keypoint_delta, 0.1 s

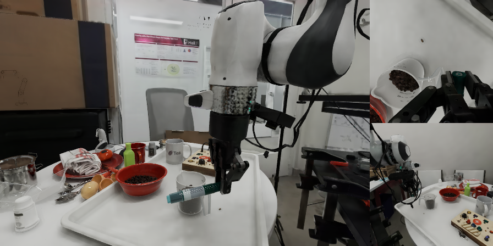R 83 201 359, -1 99 11, 26 11 -96, 19. Camera 322, 0 18 98, 100 -1 0

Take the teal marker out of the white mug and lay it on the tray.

R517545483497503467482497503
